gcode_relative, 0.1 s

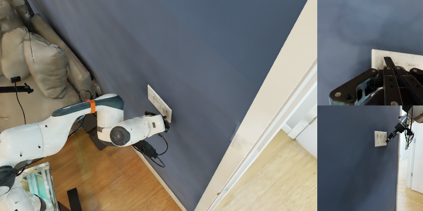R 679 93 377, 62 36 -70, -51 86 -1, 0. Camera 449 -453 1515, 18 47 -87, 94 -35 0

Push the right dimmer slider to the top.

G91 G1 X1.6 Y0.7 Z3.9 A0.0 B0.0 C0.0 S0.3
